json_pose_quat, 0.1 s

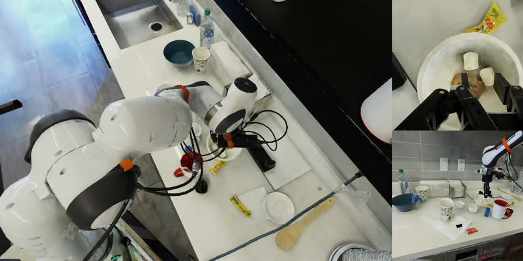R 576 -113 85, -13 -3 -99, -66 75 7, 34. Camera 224 -262 927, 34 29 -89, 65 -76 0
{"arm": {"position": [0.576, -0.113, 0.085], "rotation": [0.067, 0.354, -0.933, -0.012], "gripper": 0.034}}

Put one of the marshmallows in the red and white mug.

{"arm": {"position": [0.572, -0.120, 0.057], "rotation": [0.044, 0.346, -0.937, -0.025]}}
